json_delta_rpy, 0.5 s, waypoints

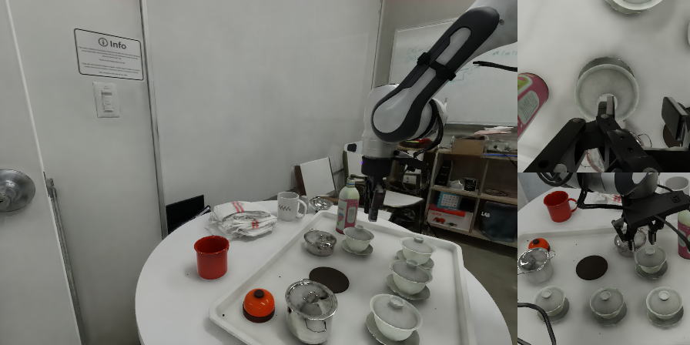R 595 -99 144, -2 1 -100, -48 88 2, 45. Camera 425 611 435, 61 -75 -26, -77 -64 2

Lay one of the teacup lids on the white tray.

{"arm": {"position": {"x": 30.2, "y": -14.7, "z": -34.8}, "rotation": {"roll": -0.6, "pitch": -1.3, "yaw": 1.3}, "grip": 0.54}}
